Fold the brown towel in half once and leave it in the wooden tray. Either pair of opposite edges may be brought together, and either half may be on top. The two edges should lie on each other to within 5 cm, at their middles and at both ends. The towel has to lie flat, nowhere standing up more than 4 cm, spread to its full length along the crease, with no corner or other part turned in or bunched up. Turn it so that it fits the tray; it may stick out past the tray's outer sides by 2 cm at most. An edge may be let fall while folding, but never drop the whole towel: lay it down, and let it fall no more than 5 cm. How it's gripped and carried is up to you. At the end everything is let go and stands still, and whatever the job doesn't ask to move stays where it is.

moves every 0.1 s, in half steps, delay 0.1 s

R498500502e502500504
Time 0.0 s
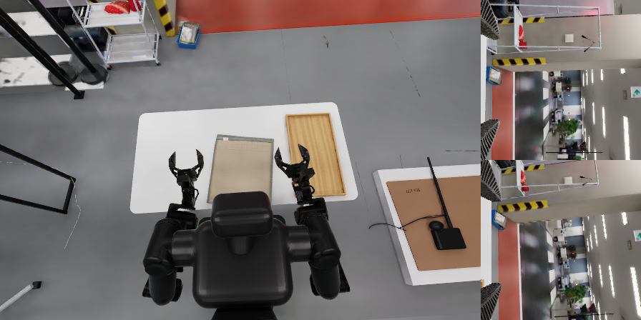C569 R551756370478498598597510522094e577747221 L432757364486496599599503514095e429750214

R493496511499502506500e507504511
R486494521495502515500e514506525
R473494531494502521500e522510536
R463498536490504523500e529510547
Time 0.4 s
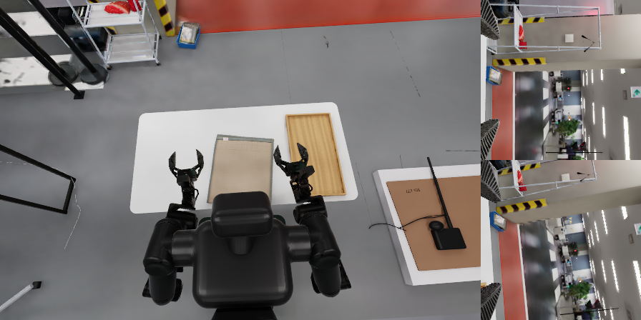C569 R550755373481498598596520519094e579748225 L432757364486496599599503514095e429750214

R451512537482502524500e534508557
R441524532476498522500e539506565
R432534525472498519500e541502570
R427550513465496513500e542498574
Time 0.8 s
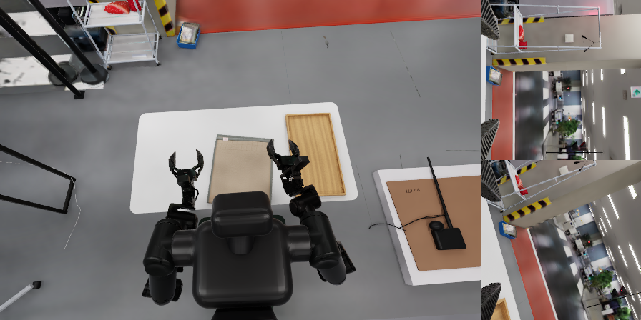C569 R540761380483513598591539510094e587749237 L432757364486496599599503514095e429750214

R425568497460494506500e544492576
R438580478456494498500e546484576
R450590461453492491500e545478572
R469592447454492482500e543474568
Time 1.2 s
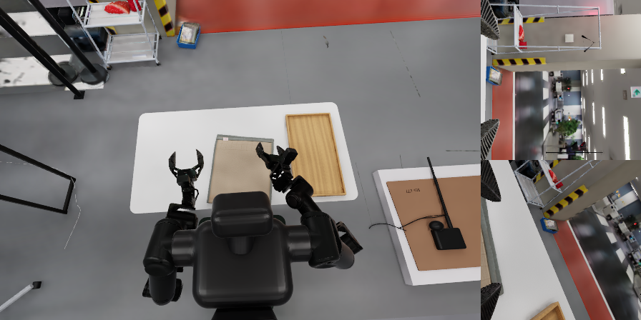C569 R528779375480545587591542499094e596746252 L432757364486496599599503514095e429750214

R492590435455492474500e541470564
R513586426457492470500e538466559
R531572425461494470500e535466551
R543560429465494469500e530466543
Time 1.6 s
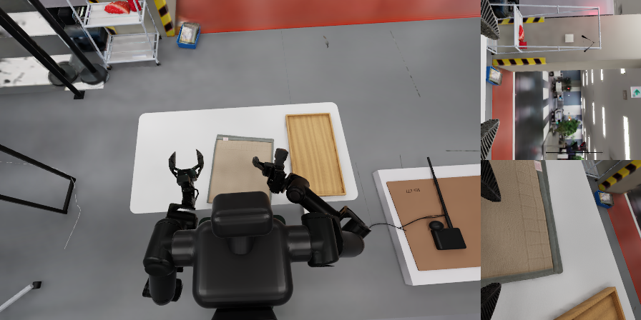C569 R530798360490574566597522491094e603740263 L432757364486496599599503514095e429750214

R550546437469494471500e526470536
R549532449477496474500e521474528
R541520464484498479500e514480519
R524512478491498489500e507488511
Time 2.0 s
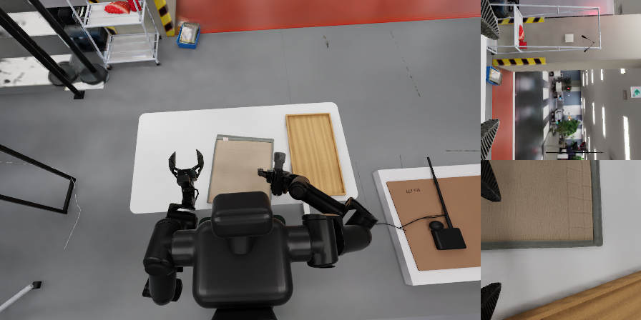C569 R540805348503586551600502491094e608735269 L432757364486496599599503514095e429750214

R510504495e505494506
hold
hold
hold
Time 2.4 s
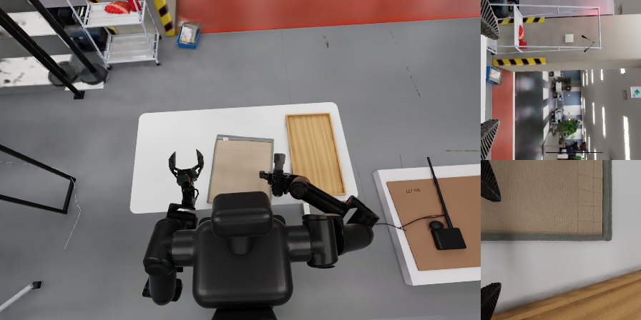C569 R541806347504586550600500492094e608734270 L432757364486496599599503514095e429750214

hold
R496502504500500500460
R492506505500500498460
R490506505500500500460
R490508503498500500471
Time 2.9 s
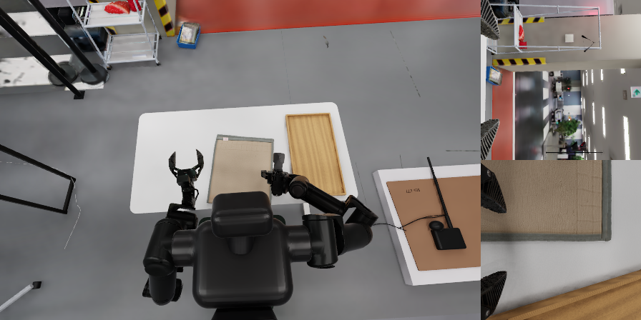C569 R540807348504586550600500492057e607735270 L432757364486496599599503514095e429750214

R492510505500500500486
R492508503500500500494
R496512498
R498514500
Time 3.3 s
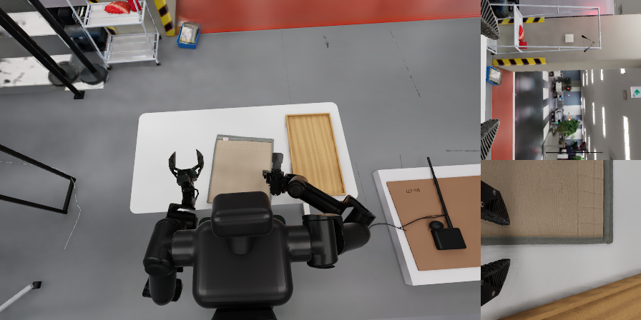C569 R539808349505587550600500491045e606736271 L432757364486496599599503514095e429750214

R498512500
R498512498
R498514498
R498514496
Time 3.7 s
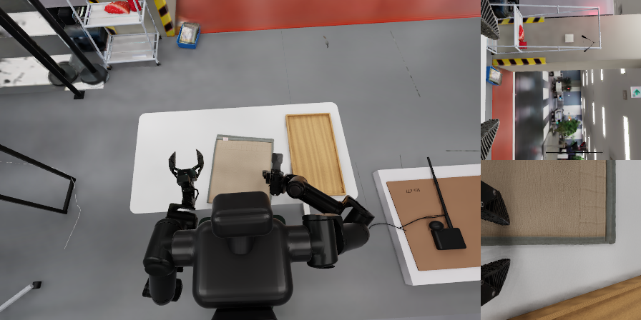C569 R539811349505586550600500491045e605736271 L432757364486496599599503514095e429750214

R498514496
R498514498
R498514498
R500500500
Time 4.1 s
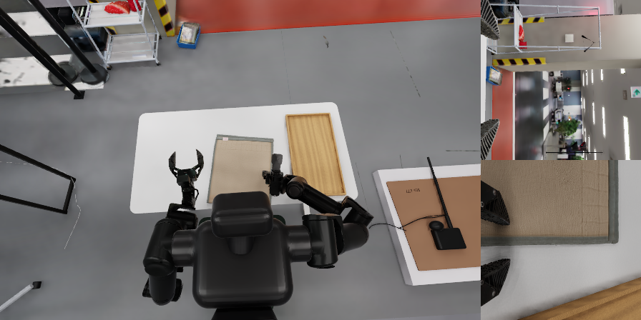C569 R539812349504586551600500491045e605737270 L432757364486496599599503514095e429750214

R500500500500500500500
hold
hold
R500502498500500500460
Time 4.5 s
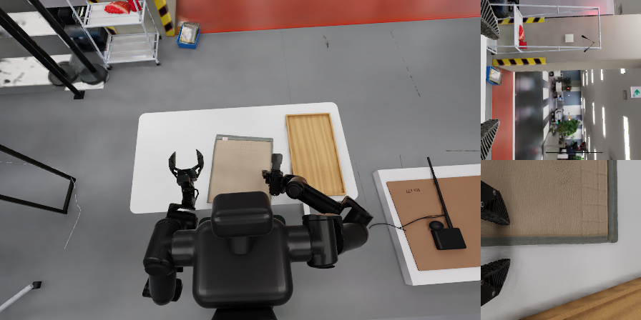C569 R539812350504586551600500491045e605737271 L432757364486496599599503514095e429750214

R500502498500500500460
R504504496500500498465
R503510492498500498483
R499510490496500500492
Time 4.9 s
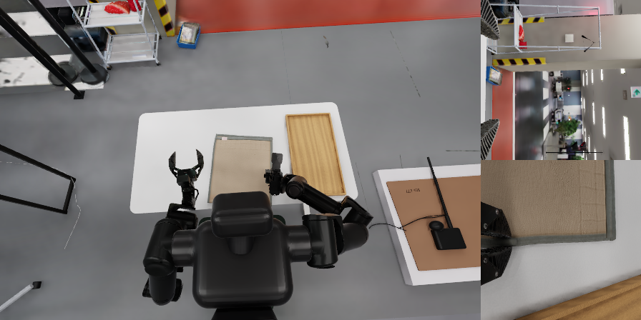C569 R539811351504585552600500491009e605737271 L432757364486496599599503514095e429750214

R499510492496500500492
R501508492498498500492
R501508492
R501508492
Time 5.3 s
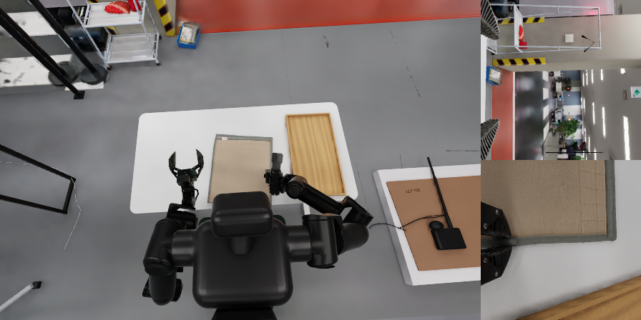C569 R539811351504585552600501491009e605737271 L432757364486496599599503514095e429750214

R501508492
R501508492
R501508492
R501508492
R501508492
R501508492
R510474499496498498492
R521440508496496496492
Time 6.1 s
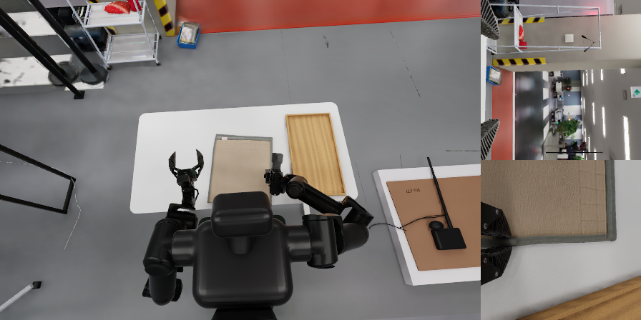C569 R539810349504587549600501492009e607735271 L432757364486496599599503514095e429750214

R529416529500496498492
R532414539502496500492
R543412544502496498492
R549410545504496498492
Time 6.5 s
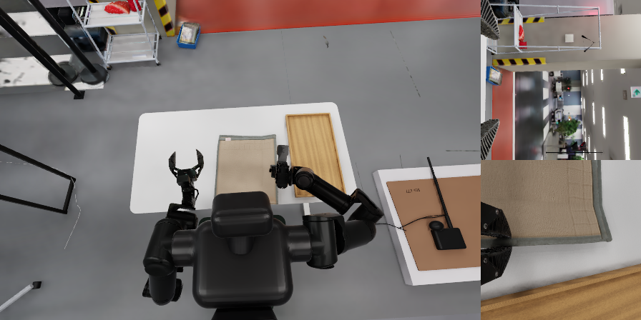C569 R546795354503588547600499495009e612727275 L432757364486496599599503514095e429750214

R557410553506496499492
R561414552504494500492
R570420555504494500492
R576424555
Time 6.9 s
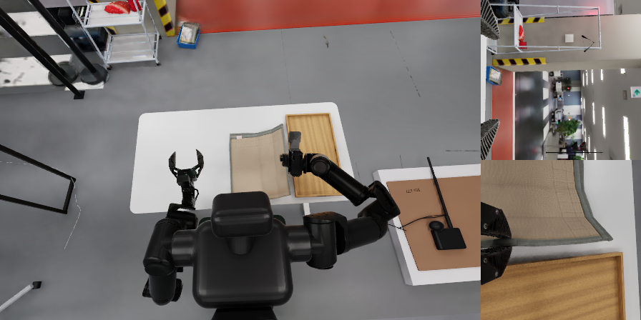C569 R557779363500588548600500500009e619715278 L432757364486496599599503514095e429750214

R575440545504498498492
R568454537e522446500
R563464528500498498492
R565468526
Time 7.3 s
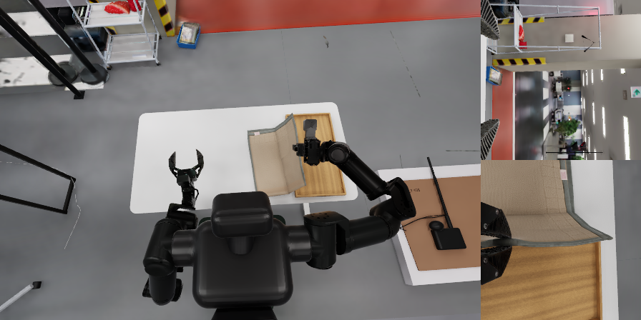C569 R571769370499588548600499502009e624705278 L432757364486496599599503514095e429750214

R567470526
R569470525502500500492
R571476523
R574480521502500500492
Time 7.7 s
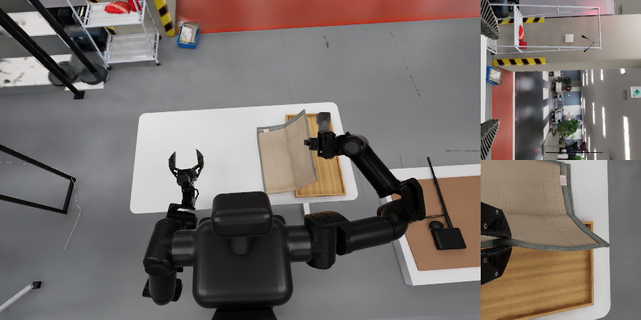C569 R584764374498588548600500503009e626698277 L432757364486496599599503514095e429750214

R572482517
R576486513502500498492
R575492509
R571496505
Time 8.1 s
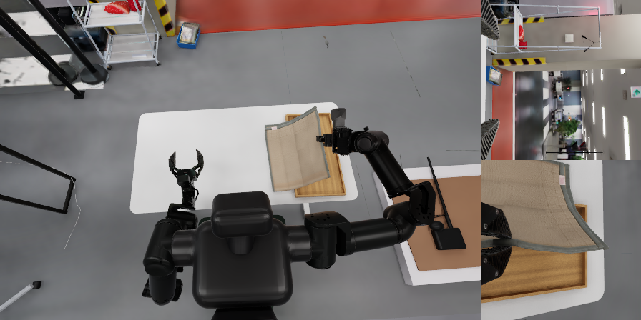C569 R598762376498587549600500505009e628693274 L432757364486496599599503514095e429750214

R569498503
R569498503
R564498502
R540498500
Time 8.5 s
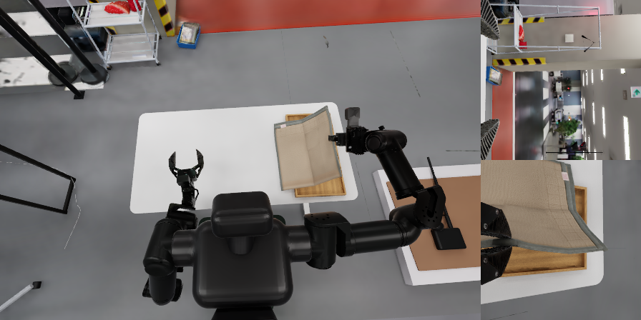C569 R611762377498587549600500504009e629689272 L432757364486496599599503514095e429750214

R532498501
R532500503
R534498503
R526496501
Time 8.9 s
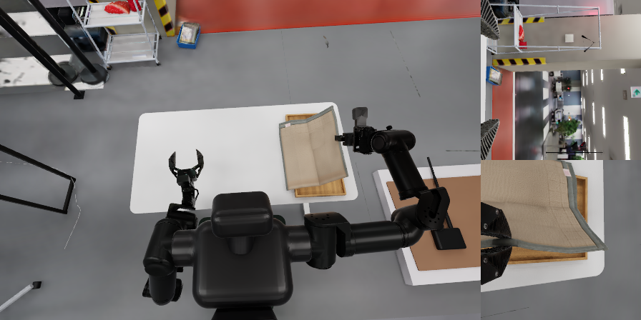C569 R617762377498587549600500504009e629687271 L432757364486496599599503514095e429750214

R522496502
R520498502
R518498502
R518498500
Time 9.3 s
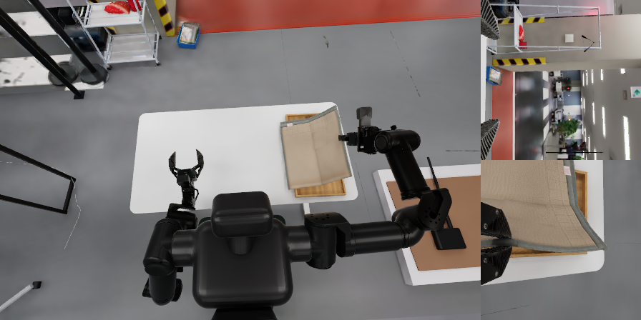C569 R620762377498587549600500504009e629687271 L432757364486496599599503514095e429750214

R516498500
R514498501
R506500501
hold
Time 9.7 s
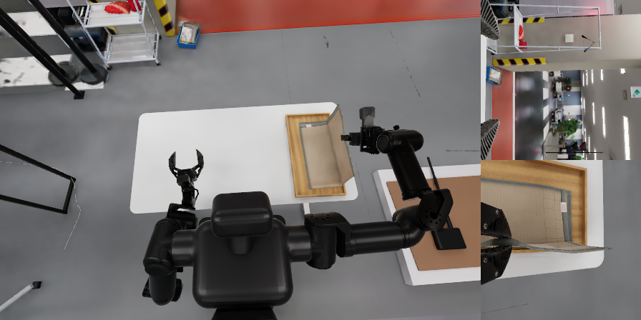C569 R623762377499587549600499504009e629686270 L432757364486496599599503514095e429750214

hold
hold
hold
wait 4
R474512501
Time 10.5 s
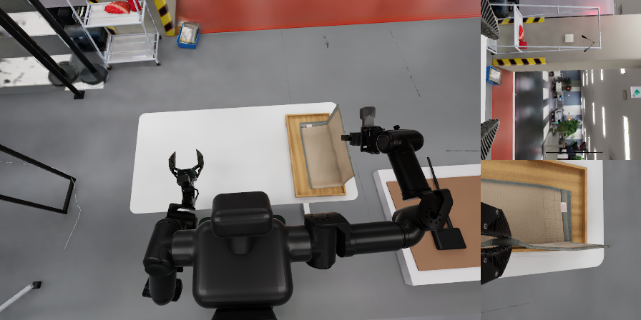C569 R623762377499587549600499504009e629687271 L432757364486496599599503514095e429750214

R446524499
R429532497500496502492
R431534497
R433536495
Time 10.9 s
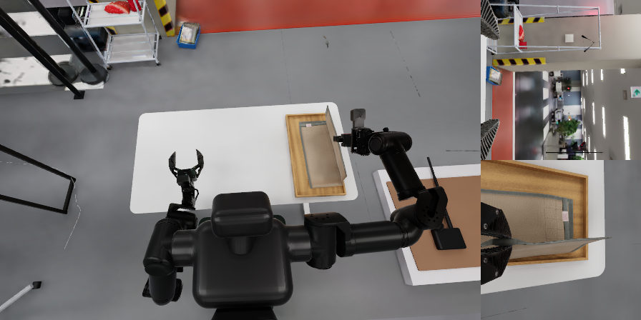C569 R612767378499587550600499504009e629690272 L432757364486496599599503514095e429750214

R429536495
R431538495
R431540495
R431542493
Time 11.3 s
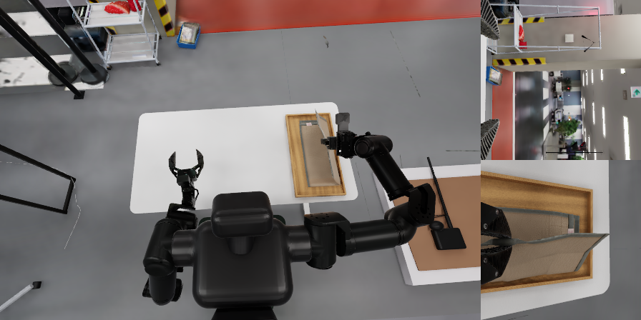C569 R599774377499587550600499504009e627696274 L432757364486496599599503514095e429750214

R437548492
R443554494
R447558493
R453562493
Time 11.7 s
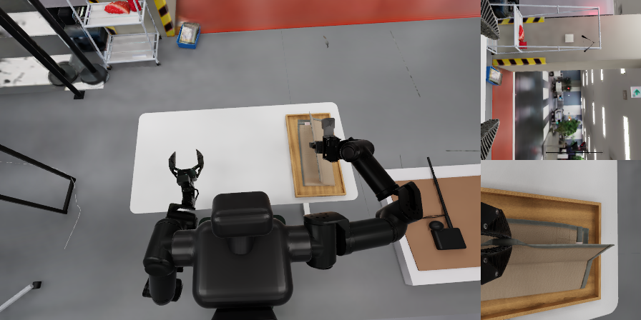C569 R588784377499587550600499504009e624704276 L432757364486496599599503514095e429750214

R459566494
R469562493
R481542494
R489534495
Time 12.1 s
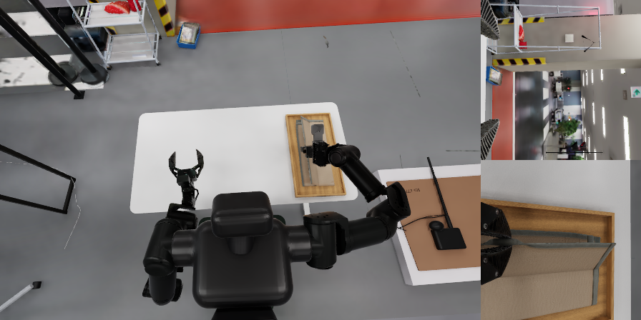C569 R582795376498587550600499505009e621711277 L432757364486496599599503514095e429750214

R492534499
R491534495
R493528495
R496522496
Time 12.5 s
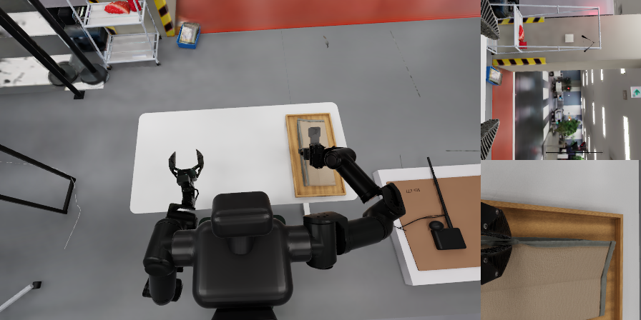C569 R581800376498587550600499505009e620714278 L432757364486496599599503514095e429750214

R496520496
R496518498
R496518498
R496516498
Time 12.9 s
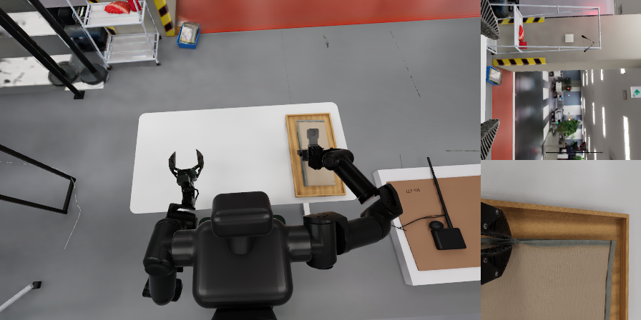C569 R580804376498587550600499505009e619716278 L432757364486496599599503514095e429750214

R498514496
R498508496
R498504496
hold
